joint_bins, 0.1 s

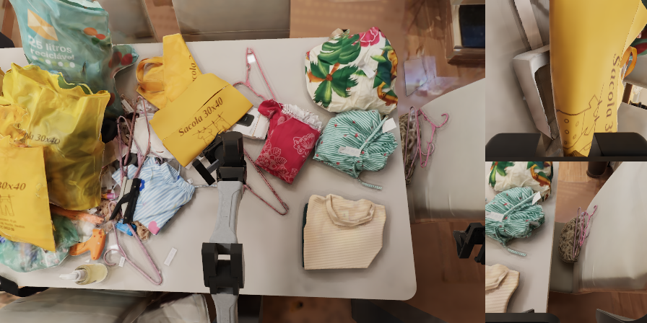R joints 1 74 72 -43 0 -1, 336 -296 223, 71 1 -70, 3 -100 1, 74. L joints -1 146 117 -17 -33 -117, 663 353 44, 59 53 -61, 48 38 79, 11. Camera 319 195 1057, 24 8 -97, 1 -100 -8

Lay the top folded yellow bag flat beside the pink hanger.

128 128 128 128 128 128 254 127 116 126 118 129 128 0
